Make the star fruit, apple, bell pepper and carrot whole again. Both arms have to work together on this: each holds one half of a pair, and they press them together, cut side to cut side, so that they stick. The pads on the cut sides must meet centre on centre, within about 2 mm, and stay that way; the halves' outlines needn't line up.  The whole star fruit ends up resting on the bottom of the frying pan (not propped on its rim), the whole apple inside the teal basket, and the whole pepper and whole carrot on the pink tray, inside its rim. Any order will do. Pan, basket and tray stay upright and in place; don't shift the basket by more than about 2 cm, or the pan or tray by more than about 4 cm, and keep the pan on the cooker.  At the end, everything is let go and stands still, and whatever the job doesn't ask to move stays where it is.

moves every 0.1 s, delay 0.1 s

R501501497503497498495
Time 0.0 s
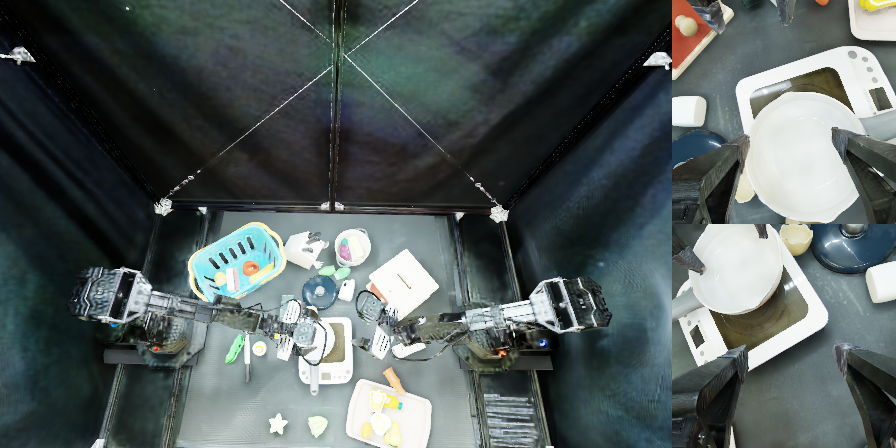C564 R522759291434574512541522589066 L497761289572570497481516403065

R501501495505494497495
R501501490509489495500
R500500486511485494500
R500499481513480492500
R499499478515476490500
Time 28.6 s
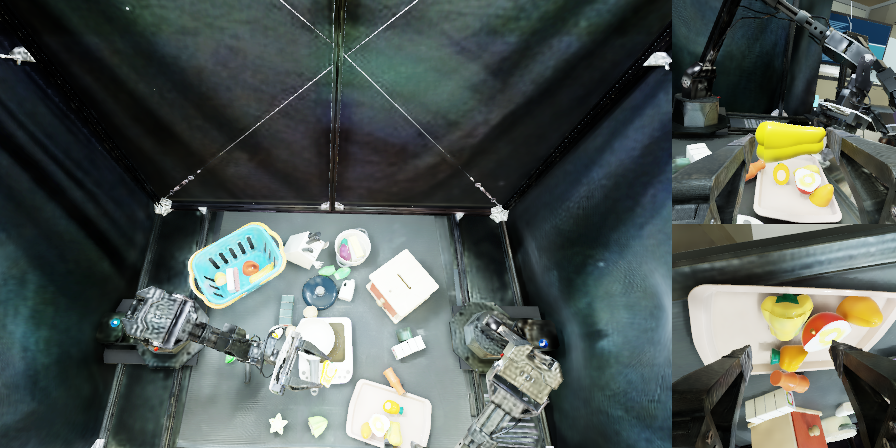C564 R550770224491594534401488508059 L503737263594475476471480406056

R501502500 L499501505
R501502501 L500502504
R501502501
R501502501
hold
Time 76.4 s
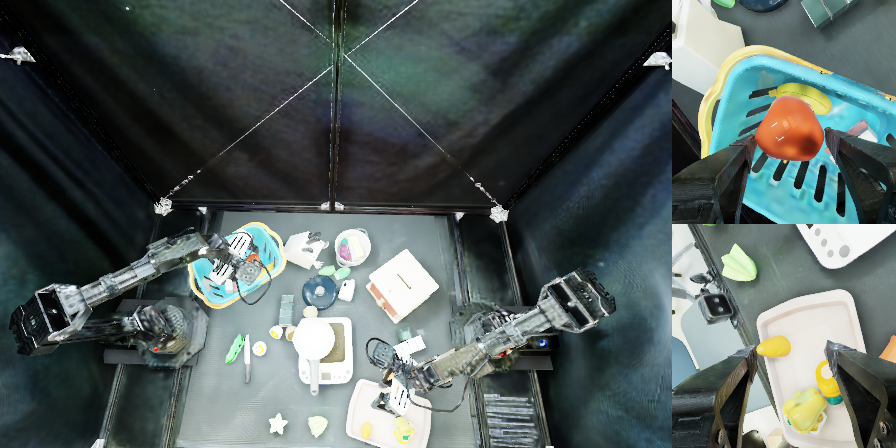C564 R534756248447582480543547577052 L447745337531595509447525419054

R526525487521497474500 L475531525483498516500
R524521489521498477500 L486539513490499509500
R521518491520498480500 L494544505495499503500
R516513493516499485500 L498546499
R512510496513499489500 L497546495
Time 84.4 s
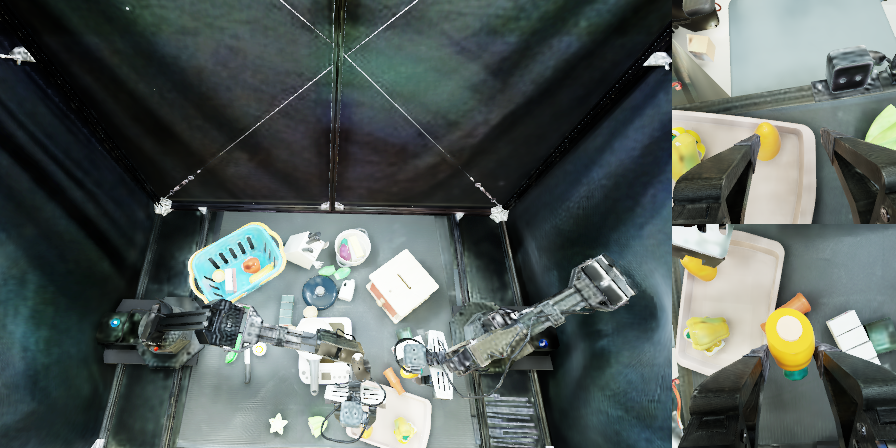C564 R557748264453588488501514599033 L523767230503565424401513507047

R494497505501495507500 L516506492
R497500503501497504500 L509501496
R499501501 L505500500
R499502501 L503499501
R500502500 L501499501
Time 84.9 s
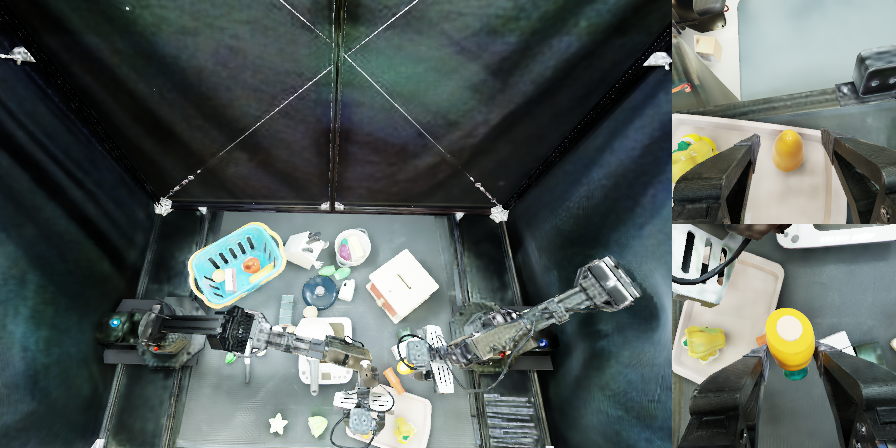C564 R554746266446583487495512599033 L528769227504564424401514507047

R500503500 L501498500
R500503500 L501498500
R500502500
L501498501
hold
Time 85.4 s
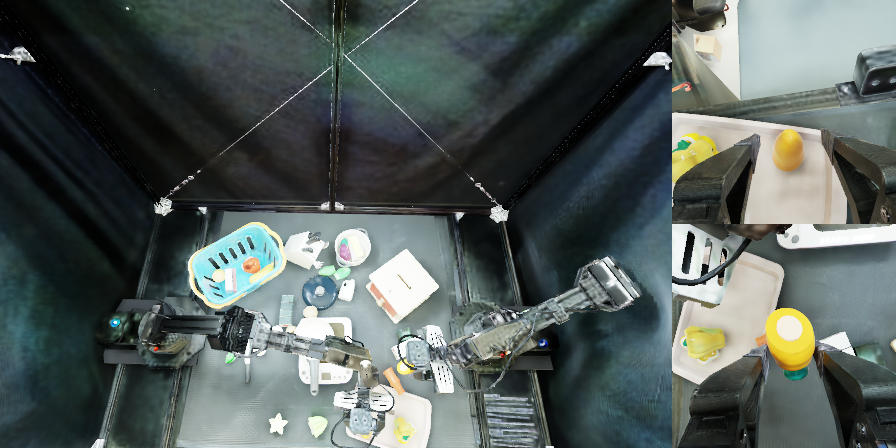C564 R554747266446583487495512599033 L529769227504565424401514506047

L501498500
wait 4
L500502501500503499500
L500505501500506498500
L500513502501507499500
L501516503501506500500
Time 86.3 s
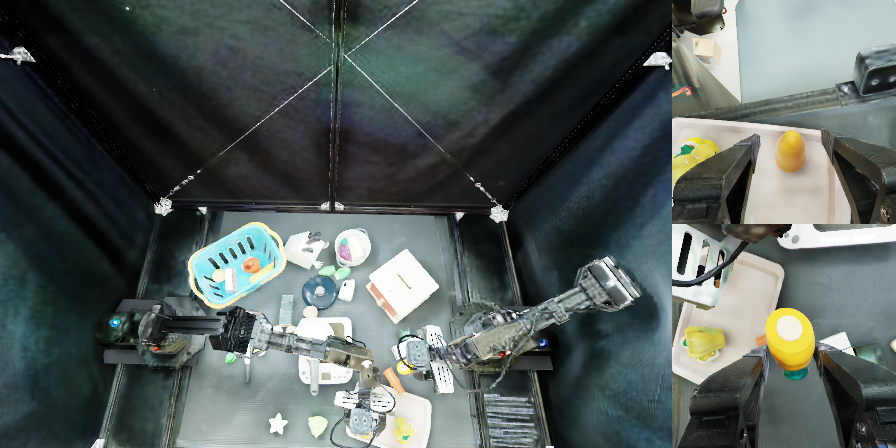C564 R554747266446583487494512599033 L529769226502565424402515510047

L502518503501503500500
L503517504
L504516504
L504515503
L504514503
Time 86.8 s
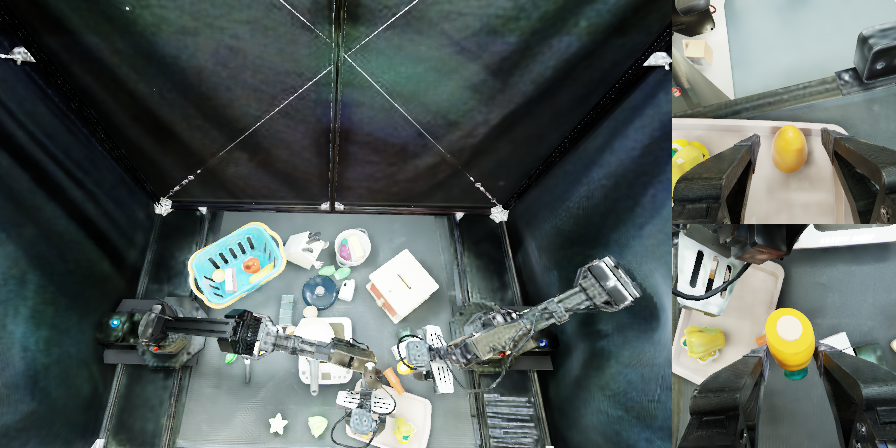C564 R554747266446583487494512599033 L529775226499565424402515514047

L504513503
L504511503
L504510503
L503507503
L502504503
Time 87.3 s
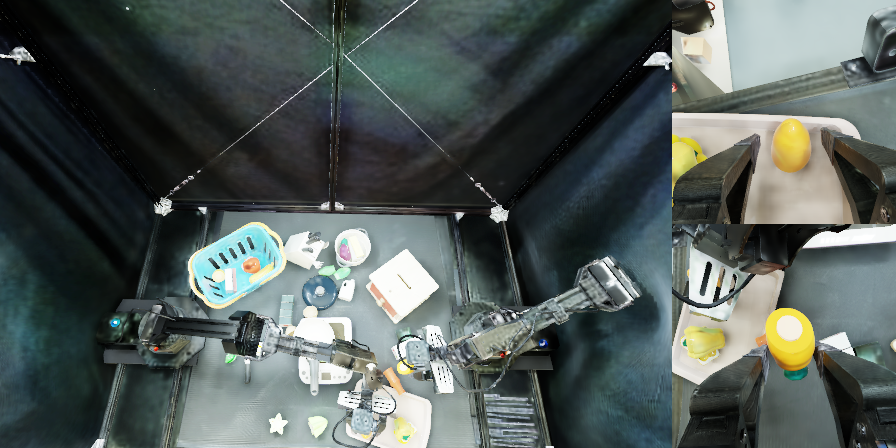C564 R554747266446583487494512599033 L530779226499565424402515515047

L502503503
L501502503
L501502503499500500494
L500502503499500500494
L500503503500500500487
L501502503500499500487
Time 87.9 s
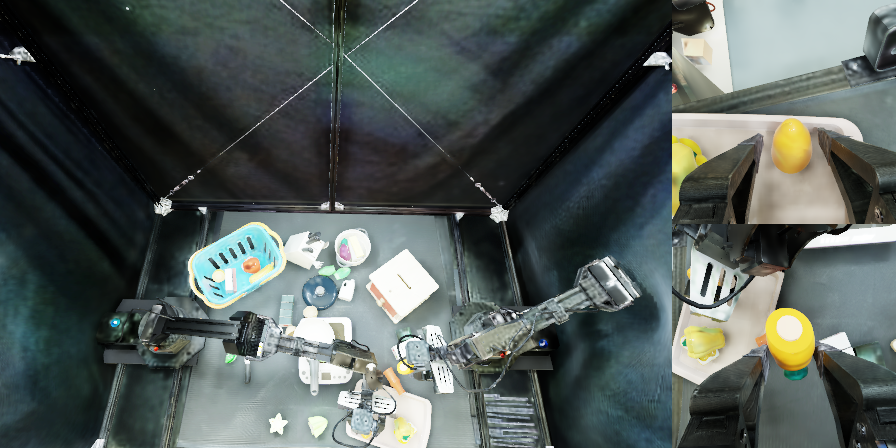C564 R554747266446583487494512599033 L530780226499565424402516515040

L501501503500499500487
L500502503500500501487
L499502503500500501487
L499502502500500501494
L500501501500499500494
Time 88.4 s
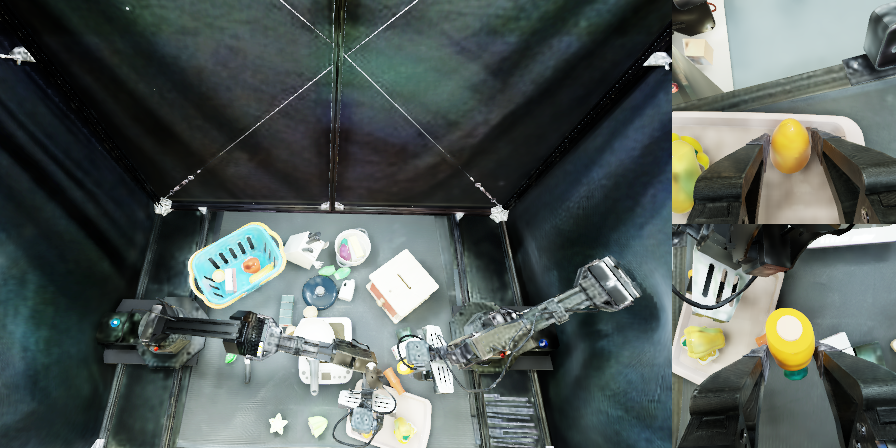C564 R554747266446583487494512599033 L530780226499565424402516515031

L500502500500500500494
L498502500501500500504
L499502500
hold
L499502500
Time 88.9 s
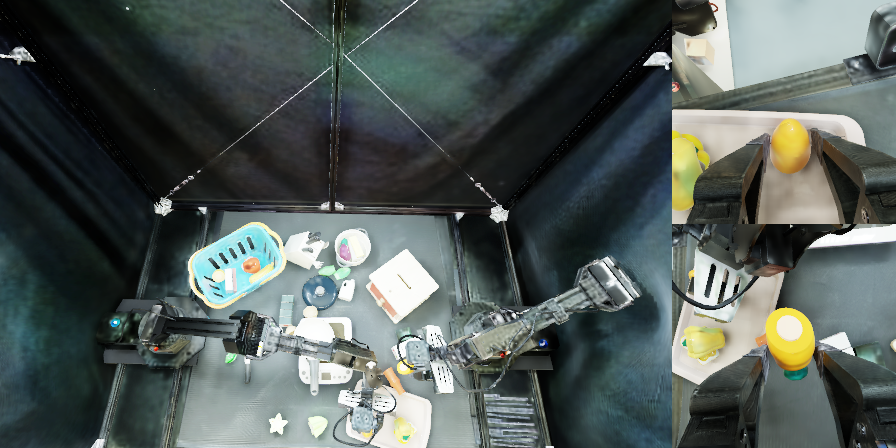C564 R554747266446583487494512599033 L530780227500564423402516514031

L499502500
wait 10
L501494503
L503490505
L504478507
L505466506
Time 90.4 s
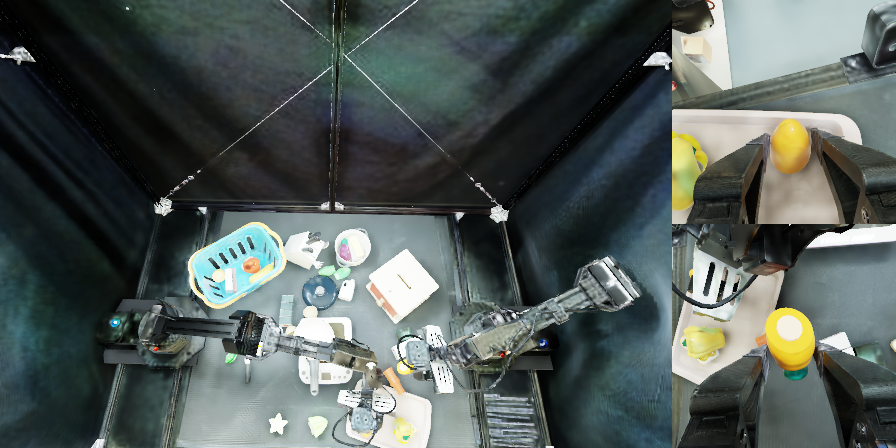C564 R554747266446583487494512599033 L530780227498566425402515515031

L501454512502490502500
L496442517506481503500
L486439522509473502500
L479444525510470501500
L474447528509468497500
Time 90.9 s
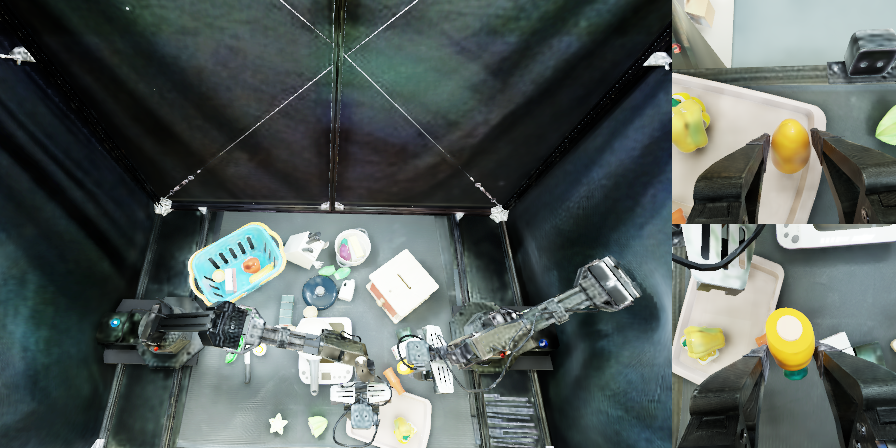C564 R554747266446583487494512599033 L525767236508575434400505493031

L469448527508468494500
L466448527506468489500
L465448528504469486500
L474452528500470482500
L481458527497471480500
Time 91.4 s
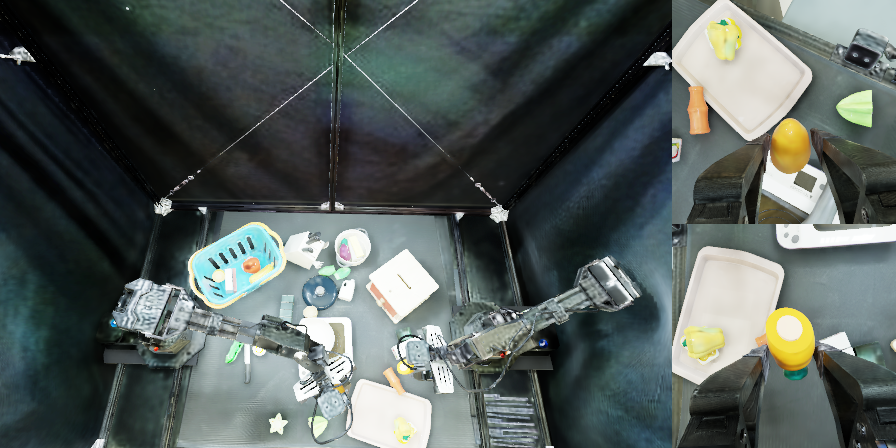C564 R554747266446583487494512599033 L511747250544579457417517446031

L496467524493473478500
L507473520491475477500
L523481518488477476500
L532485514486479475500
L544491512483481475500
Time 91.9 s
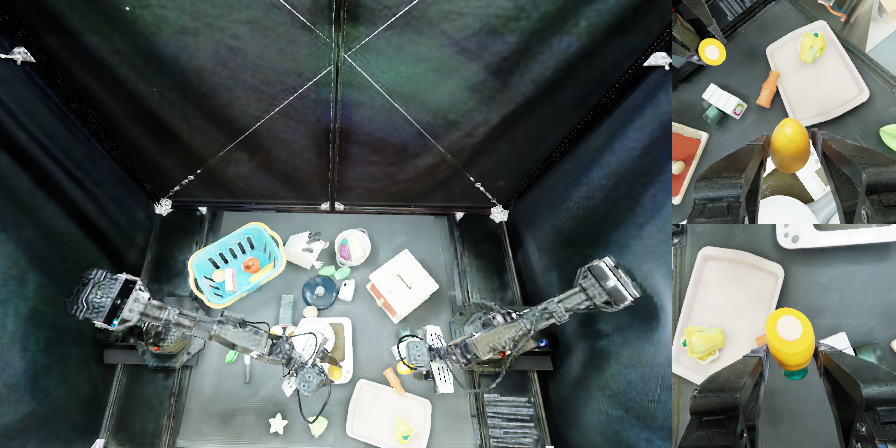C564 R554747266446583487494512599033 L511736262580556476454530416031

L552499510480483476500
R496502500499502497500 L552502508480489477500
R492504500498503495500 L550500509481492477500
R483505501496506493500 L544495510484495479500
R477504501495508491500 L537494509487497482500
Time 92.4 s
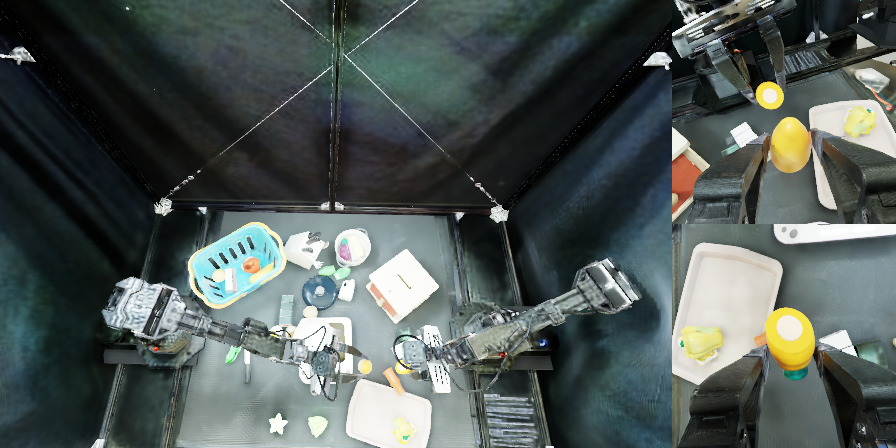C564 R553749266450585487497513599033 L530737266596521484480514403031

R479503501495507492500 L526493506490499487500
R484501500496505495500 L520492505493499490500
R491498499497502498500 L513493503496499494500
R495496498 L509493503498499496500
R497496499 L507493503498499497500
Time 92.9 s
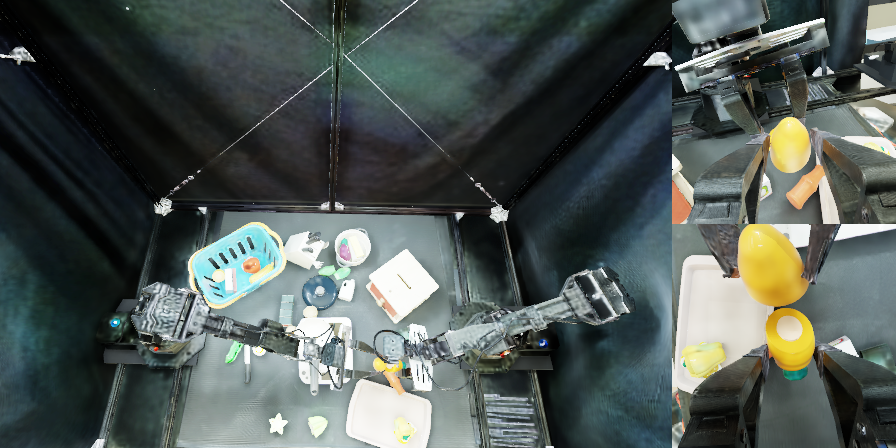C564 R547751267457589486505518598033 L537737268598507483483506402031

R496495499 L507492504498499497500
R497495500 L507493503499499497500
R497495500 L507494504499498497500
R498496500 L505495503
R499497499 L503497501
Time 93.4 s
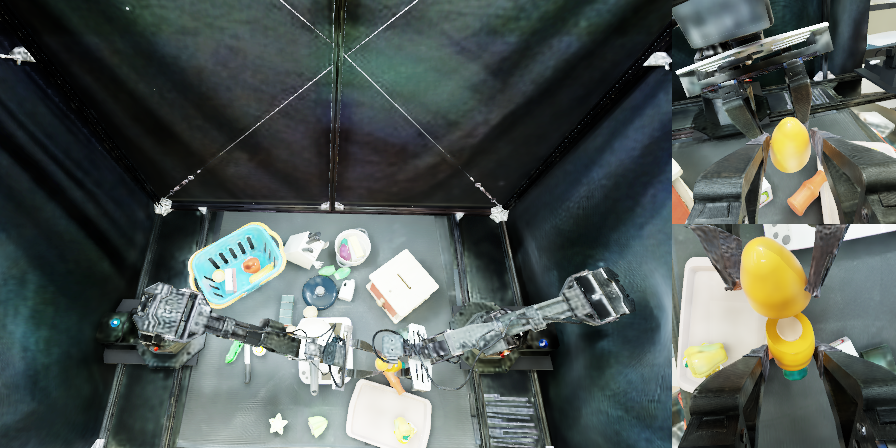C564 R547751266457589486506518598033 L538736268599505484483505402031

L501498500
hold
hold
hold
R498497501502498500500 L502502500
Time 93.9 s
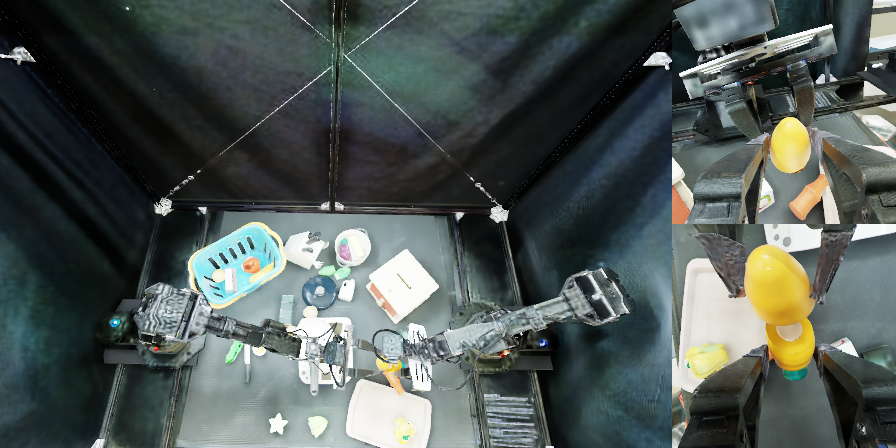C564 R547750266457589486506518598033 L539736268599504484484505401031

R496494501505496500500 L504504500
R496494501505496500500 L505507500
R496496500503497499500 L505506500
R496497499 L504504500
R497498500 L504504500
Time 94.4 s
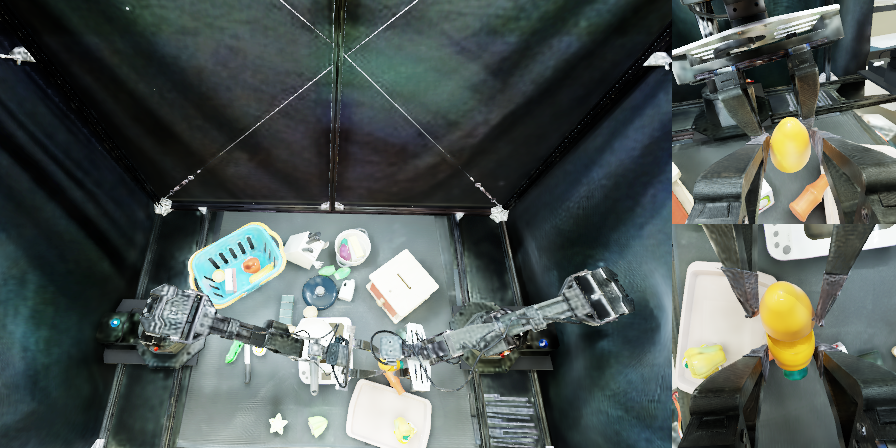C564 R545747267457590488502514599033 L540737268599503484484505401031

R497499501 L503504500
R496498501 L503506501
R496497501 L502506500
R495496500 L502505500
R496498500 L501505501
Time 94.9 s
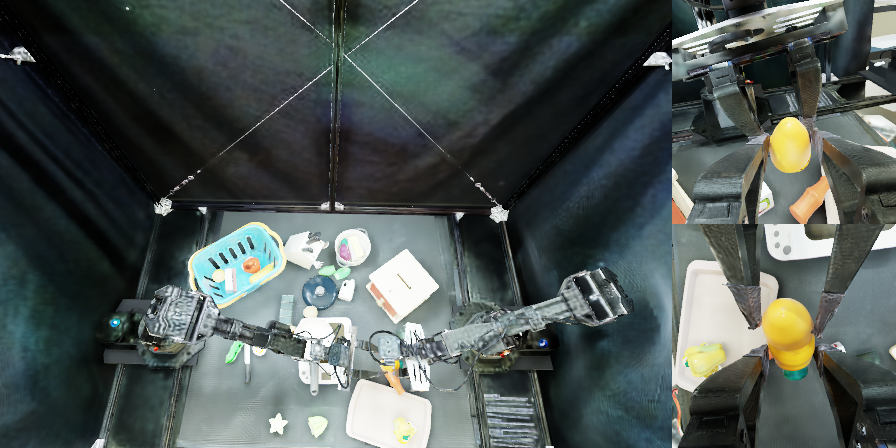C564 R545747267459590488502514599033 L542738268599503484484506401031

R496498500 L501505501
R495498500 L501503500
R495497500 L501504501
R495497500 L500504501
R495497500 L501503500
R495497500 L500503501
R495497500 L500503501
R495497500 L501503501
R495497500 L500502501
R495497500 L500502501
R495497501 L500503501
R496497501 L500503501
R495496500 L500502501
R496497501 L500503501
R495497501 L500504501
R496497501 L501503501
R496497501 L500503501
R496497501 L501503501
R496497500 L500503501
R496497501 L500502501
R496497500 L500502501500500501514
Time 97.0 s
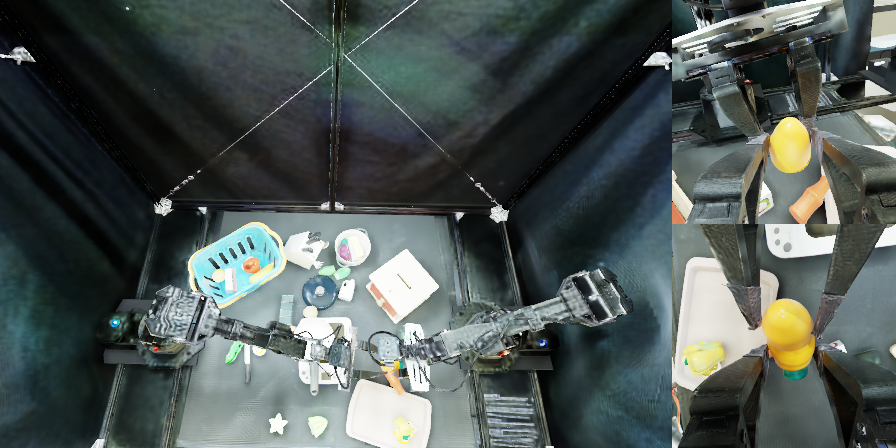C564 R545747267460591488501514599033 L542739268599503484484506401031

R495497500 L501502501499500501514
R497499501 L500503501499500501510
R503503500
R503504500
R503503500
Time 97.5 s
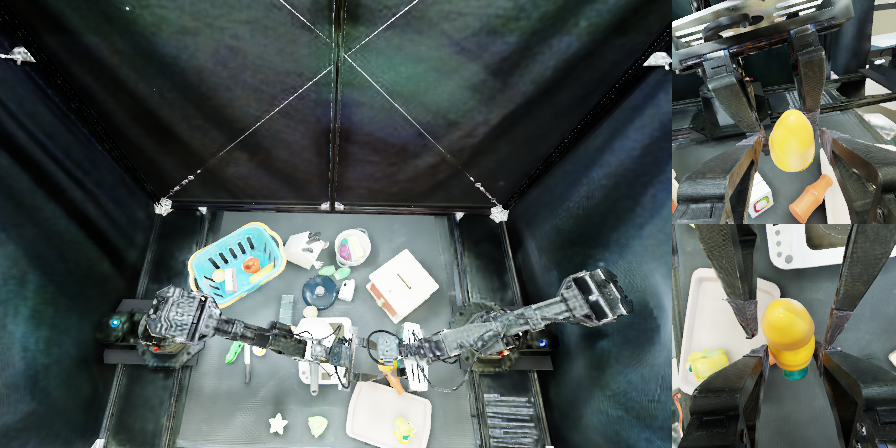C564 R543745267457589488501514599033 L542739268599504484484505401044

R503503501
R503503500 L493500501
R502502500 L487500502
R502502500 L469500503500500501500
R502503500 L455498505
R502506496501498497500 L444501490502499507521
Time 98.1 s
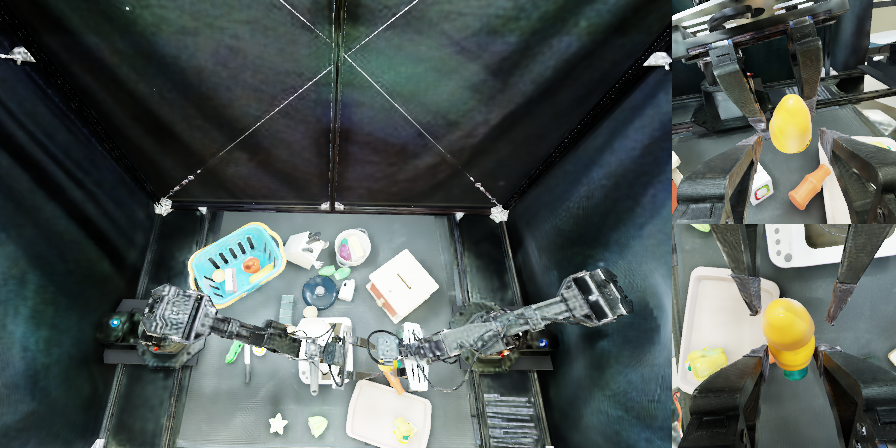C564 R543746267457590488501514599033 L536740269599504484484505401044

R500508493502496495500 L439508474504498514521
R499515482503489490500 L433516457505502519512
R496520472504483486500 L430520451503504521500
R495526462504478481500 L430527455502506522500
R495531456503475479500 L431532458501507523500
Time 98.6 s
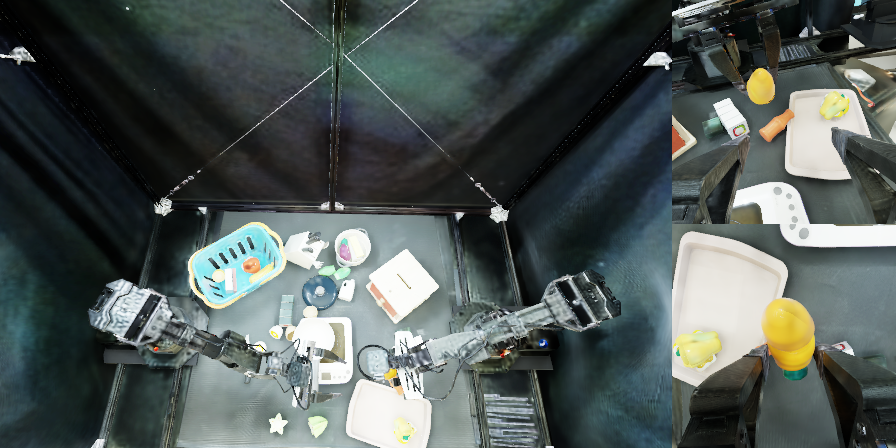C564 R544754261474596488489509599033 L511743258596525486483507402065

R495533455502475479500 L433538459501509522500
R494533457501476481500 L434542461501510522500
R496534469500484487500 L438543465501510520500
R497535480499491493500 L442542468502510519500
R497528489498496498500 L451536475502509515500
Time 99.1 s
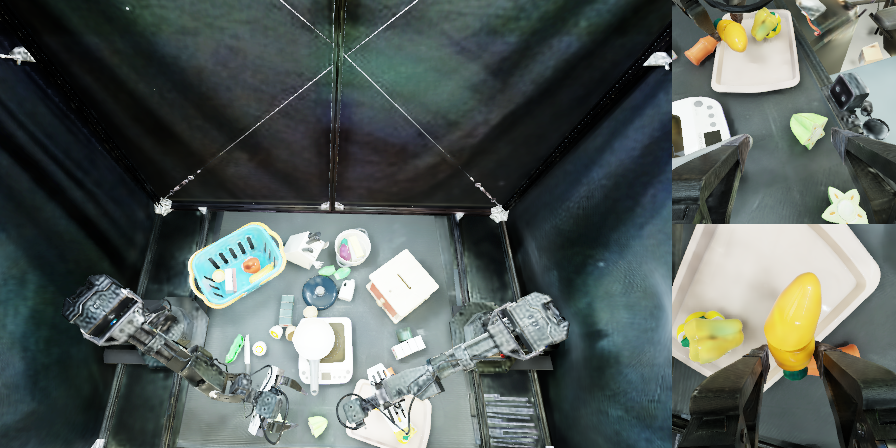C564 R544771246506599489461512591033 L486758241581552475470501405065

R495520493 L459531480502508513500
R497512495 L470524487502506509500
R500509497 L476520492503504507500
R501505498 L484515496503503504500
R502501498 L488513499503502503500
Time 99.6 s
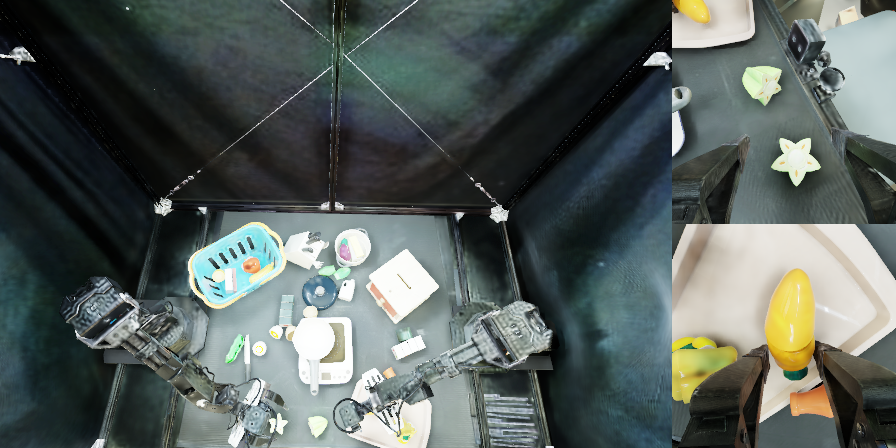C564 R542780245507599488459514590033 L474765233572562469463496407065

R501499498 L491511501502502503500
R501499498 L491511501503502503500
R501499498499500501514 L492510501503502502500
R502499498499500500514 L493510502502501502500
R501498498500500500510 L493508500
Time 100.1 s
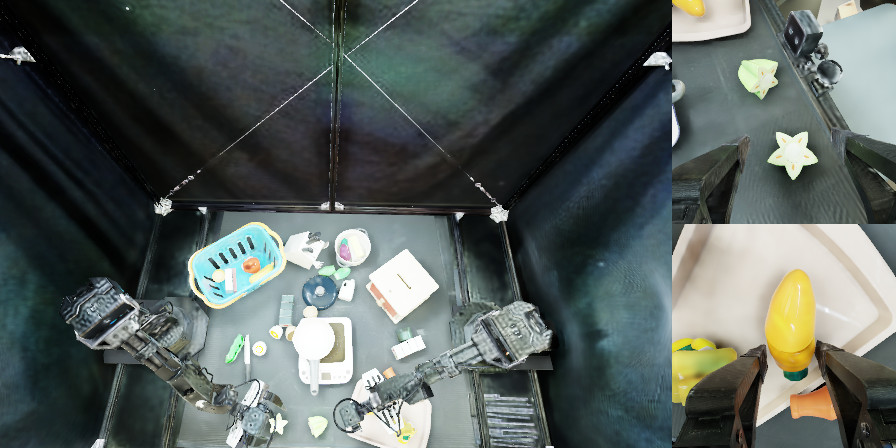C564 R542780244507599488459514590040 L473766233571563469462497407065

R501498499 L496504499
R499498500 L498502500
R499498500
R499498500
R498498500
R498498500
R498498500
R498498499
R498498499
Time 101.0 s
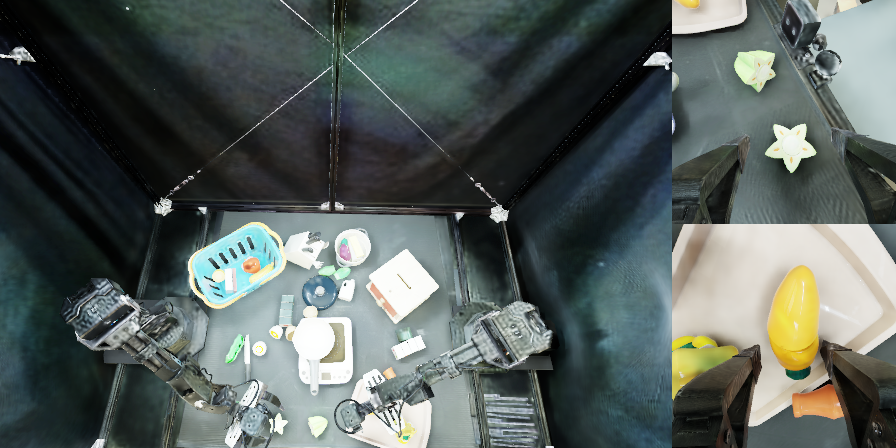C564 R543780244508599488459514590046 L472768233570564469461497408065

R498498499
R499498499
R499498499
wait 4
R500494501 L499500500501500498500
R499487502 L500500500501501496500
R494472502499500502518 L498500499500502492500
R488460503499501504518 L497501498500503488500
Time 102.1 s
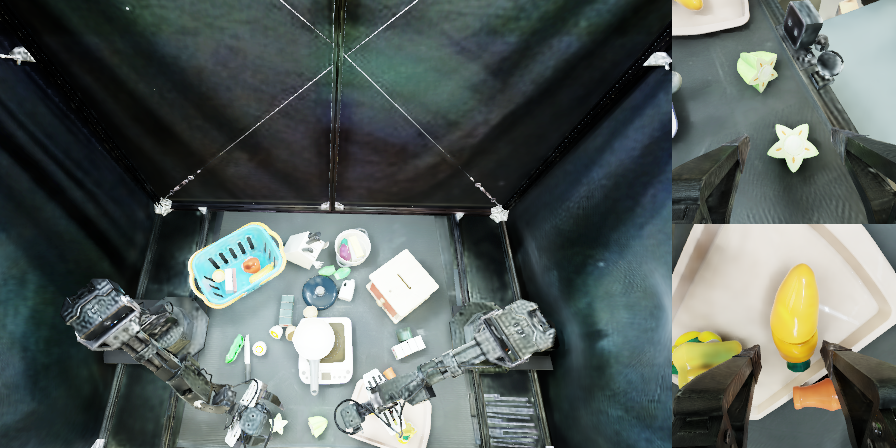C564 R543777244507599488458514590049 L472768234572563469462498408065

R464470496497502513511 L496501497500504488500
R443485489495504521500 L496501496500504489500
R429497483493504526500 L498506498500503493500
R424503481493504527500 L499510499500502496500
R428506482494504524500 L499513499
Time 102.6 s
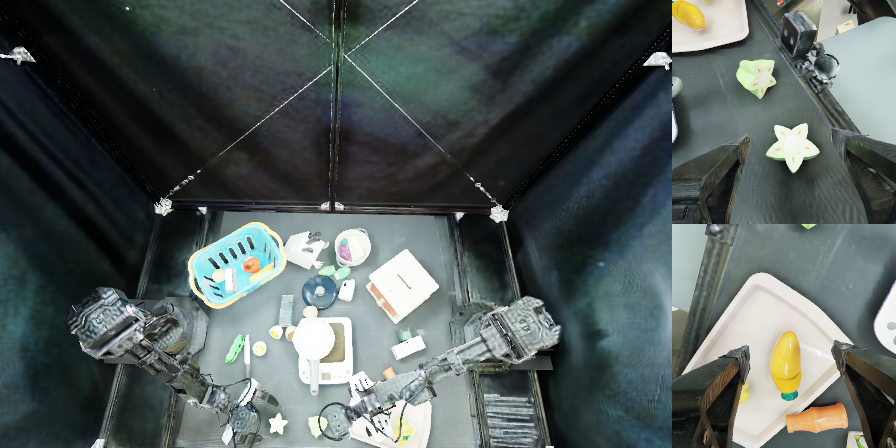C564 R527766240485597482458510590063 L471769233578552467459503409065

R432506483494503522500 L500514500
R444505487495502518500 L500513501
R454505490496502515500 L500511501
R467504495497502510500 L500512502
R477504498498502507500 L500511501
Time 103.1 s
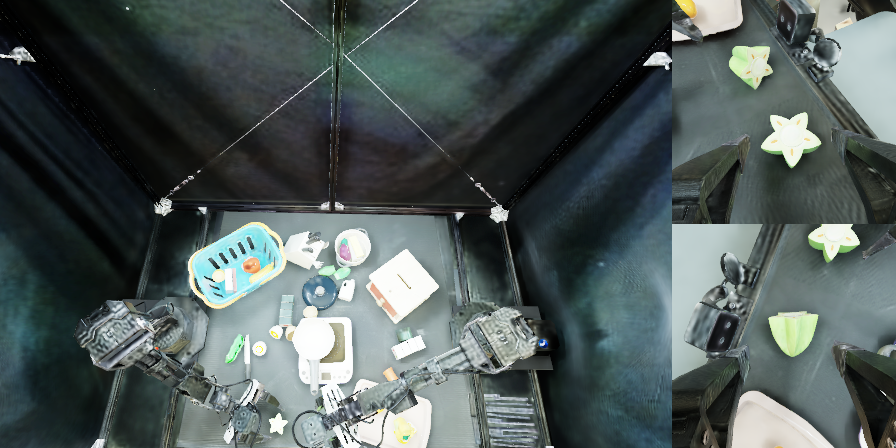C564 R499766231453585474459505591063 L471775233578552466458503409065

R486504501499501504500 L500509501
R492504503 L500508501
R496504503 L501508502
R496505504 L501507501
R497504504 L500504502
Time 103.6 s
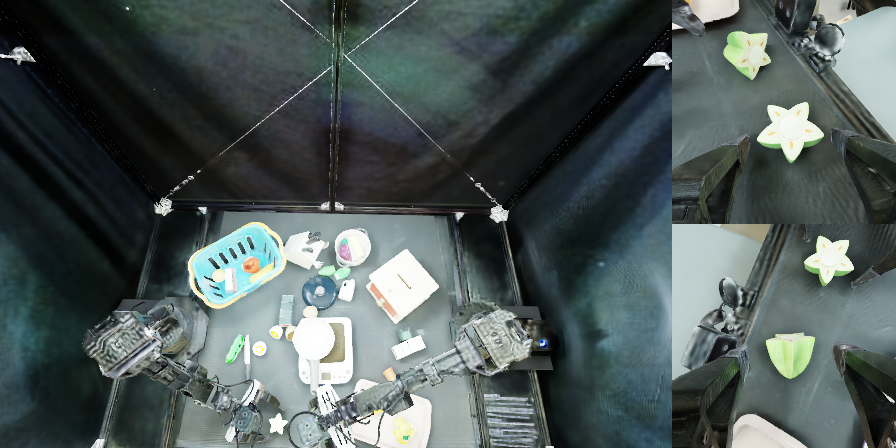C564 R495766230449582473459504591063 L471779233578552465458503409065

R497505504
R498504502
R498501501 L500501503
L500500502500499500494
L501500501500499500494
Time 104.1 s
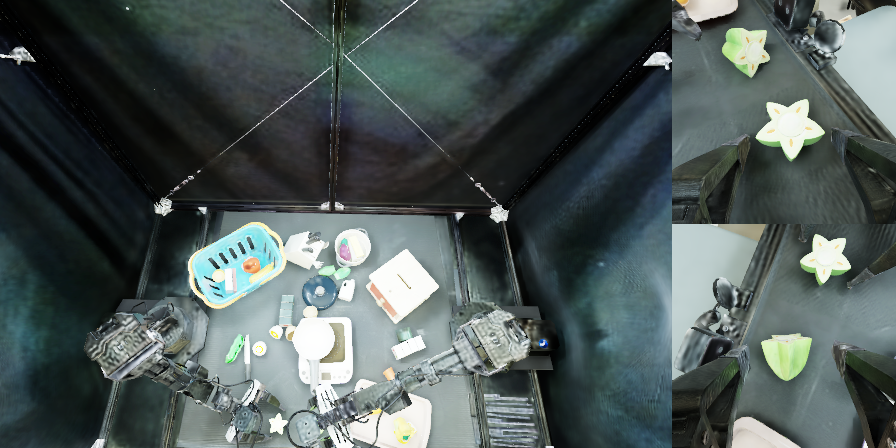C564 R494767231449582474460504591063 L471780233578551465458504409064

L500500501500500500487
L500500501500500500487
L500500500500500500487
L501500501500499500487
L501499500500499500487
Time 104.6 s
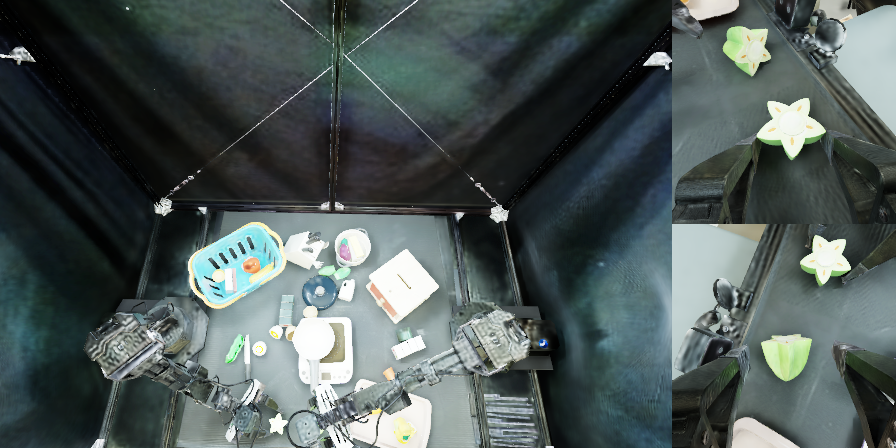C564 R494767231449582474460504591063 L471780233579552466458504409044

L501500500500500500487
L500500499500500500487
L500499499500500500487
L500500499500500500494
L500499499500500500494
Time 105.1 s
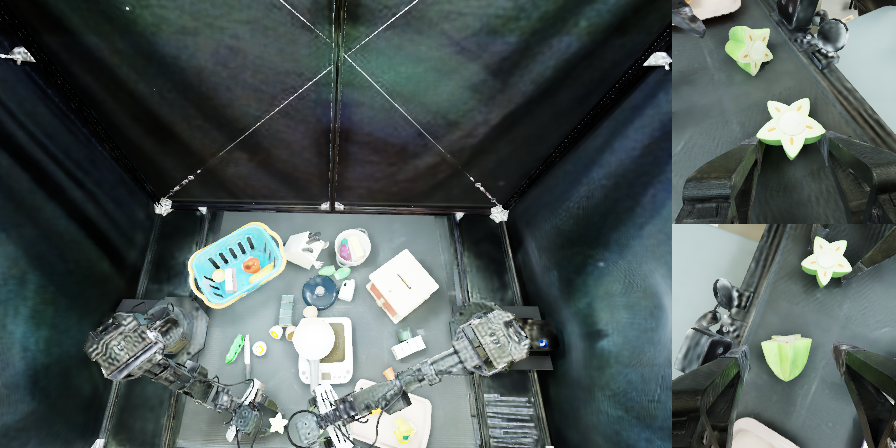C564 R494767231449582474460504591063 L471780233579552466459503409040

L500500499500500500494
L500499498500501500504
hold
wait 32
R501505499501499499500 L500494501
R502510499502498498500 L500488500
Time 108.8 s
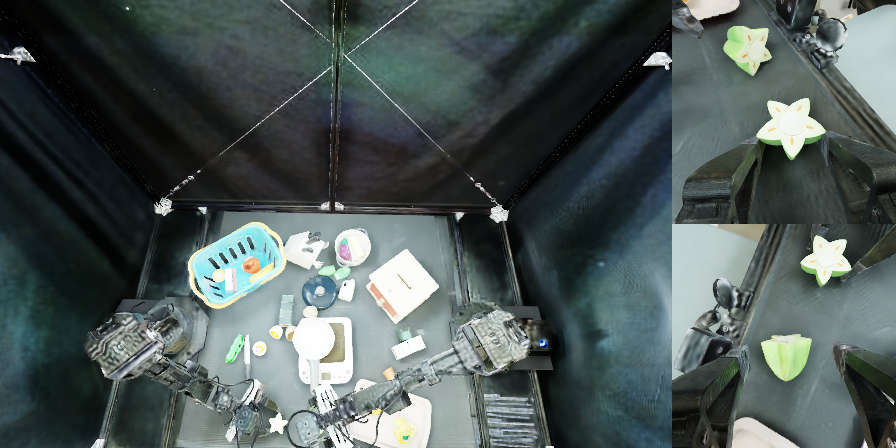C564 R494767231449582474459504591063 L471780233578552466458504409040

R502514499502498498500 L500470502498499499500
R501515498 L499457504497498498500
R499513498 L494446518489495495500
R501513498 L487444530481492492500
R502513499 L488446539476490489500
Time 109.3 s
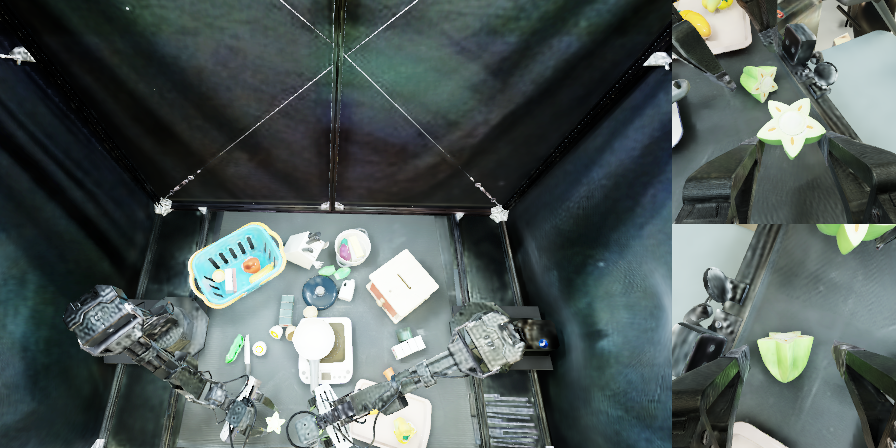C564 R494772231451583475458503591063 L470764236582546464461497408040

R503514499 L492447540474490487500
R504514499 L502453534473491487500
R504513498 L510458529473492486500
R504513499 L519467521476494488500
R504513499 L522473514478497489500
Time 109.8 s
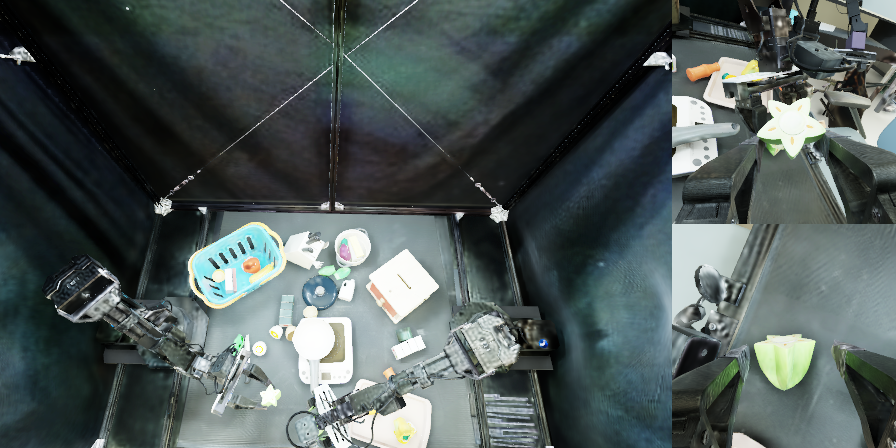C564 R494776231450583475458503591063 L471742249593512465471463411040

R505510499 L521481509482500492500
R505506499 L519483505485501492500
R504505499 L514489503490501495500
R504505499 L510492501493501496500
R505504499500499499494 L505497500497501498500
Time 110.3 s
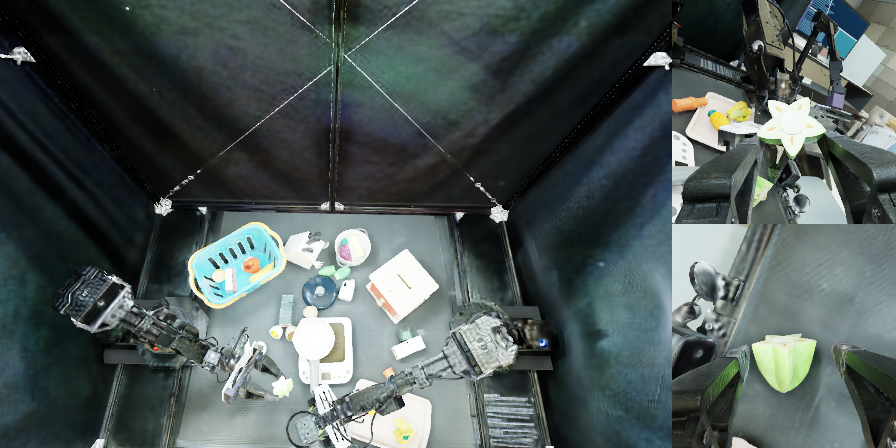C564 R494778231450583475458503591063 L478734253594493465468445423040

R504504499500499499494 L503499500
R503502499500500499487 L502500501
R501501499500500500487 L502500501
R500501499500500500487 L502500501
R500500501500500500487
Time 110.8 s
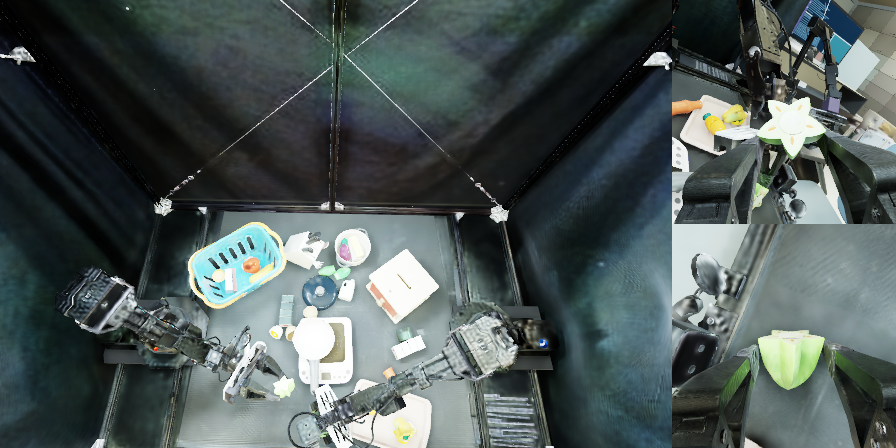C564 R495778231451583474457503590048 L479733253593492465466444424040

R500500501500500500487
R500501501500500500487
R500501500500500500487
R501501500500500500494
R501501500500500499494
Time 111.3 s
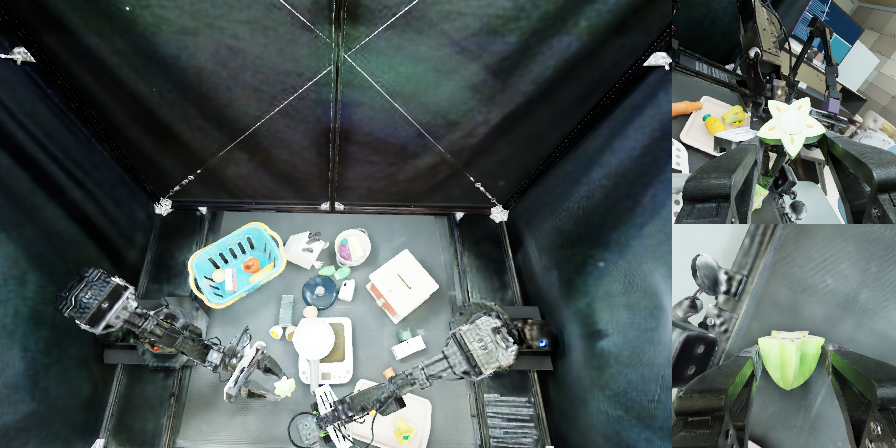C564 R495778231451583474457503590044 L479733253593491465466444424040

R501501500500500500494
R500500500500500500504
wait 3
R501495500
R500488500
R502470502501499500500
R502453503501497501500
R510437510505488506500 L504500497498501500500
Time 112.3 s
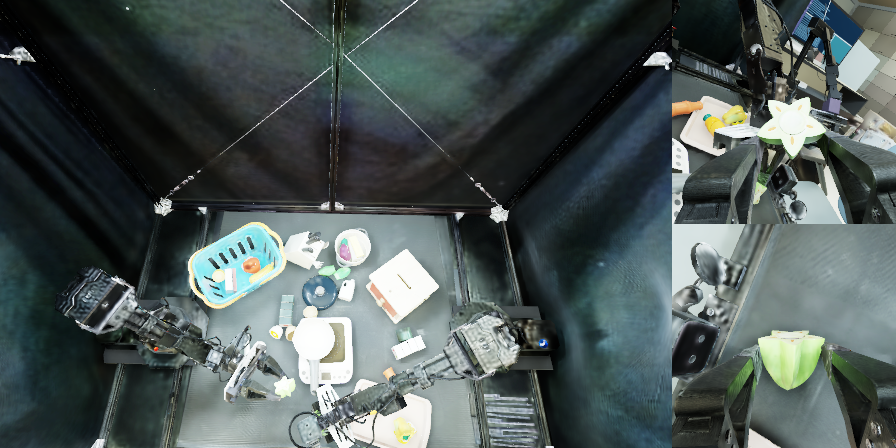C564 R497777232454585476457502590044 L479733253593491465466444424040

R518431519510480510500 L508499493497501500500
R527432527513476511500 L517495485492503499500
R532437532514475511500 L524492477489505498500
R533439533514475512500 L525490474488506497500
R534440533514475513500 L524491477489506497500
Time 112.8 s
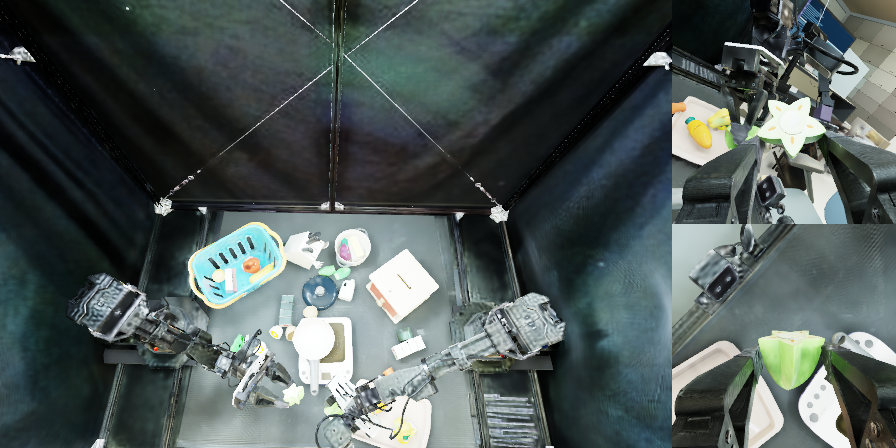C564 R508752240452584475429480568044 L486732248592488463464438431040

R529444531514476514500 L517492483492504498500
R524448529515477514500 L511494488494503499500
R511457524516477513500 L505496493497502499500
R501463520516477513500 L502495496
R486471515517477513500 L500496498
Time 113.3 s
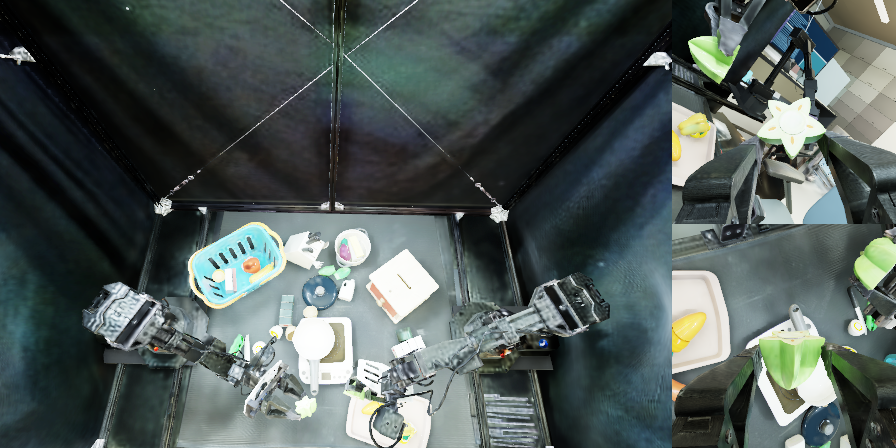C564 R519731252446580475416452527044 L492731242590483460460433438040

R475472511517478513500 L500497499
R463477506517478513500 L500496499
R455484503518478512500 L500497499
R449489502518478512500 L499497499
R446489502518479512500 L500498500
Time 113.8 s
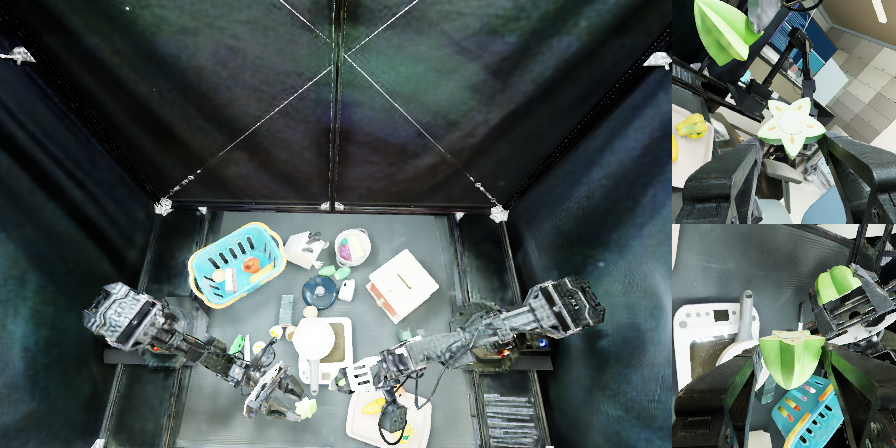C564 R508724256441577477426436478044 L492730242590482460459432439040

R449490501516481512500
R452490500515483511500 L500497500
R460490501512486510500
R467491501509489508500
R476490502506493507500
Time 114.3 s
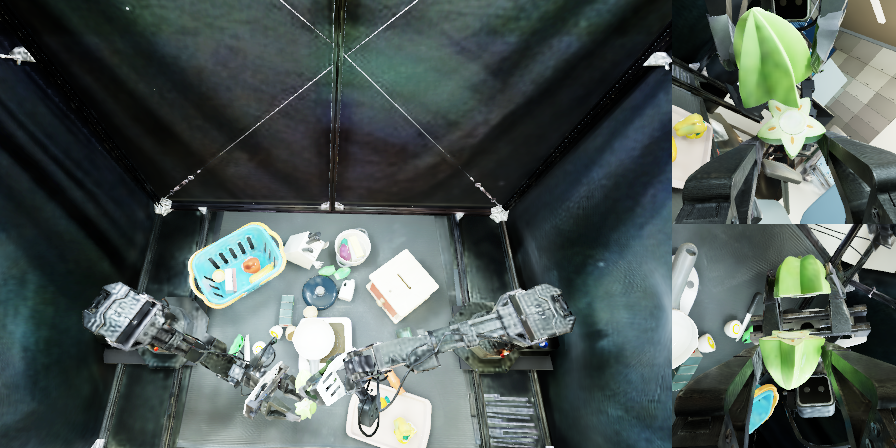C564 R490723255436574478448438442044 L492730242590482459459432439040

R482491503503496505500
R489492502501499503500
R492491502
R494491502
R494492503
